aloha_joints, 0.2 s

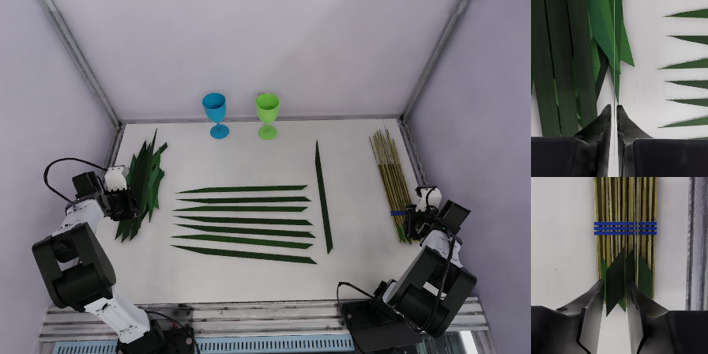R joints -47 70 27 -8 -27 -32, 227 -470 61, 71 -12 -69, -13 -99 4, 20. L joints 18 104 65 -23 27 16, 392 367 68, 54 -30 -78, -15 -95 26, 2. Camera -132 26 985, 54 -7 -84, -14 -99 -1
[0.315, 1.823, 1.134, -0.402, 0.468, 0.281, 0.02, -0.828, 1.223, 0.478, -0.141, -0.463, -0.550, 0.23]

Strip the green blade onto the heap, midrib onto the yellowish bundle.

[0.313, 1.822, 1.133, -0.416, 0.466, 0.282, 0.00, -0.829, 1.223, 0.476, -0.140, -0.469, -0.552, 0.11]
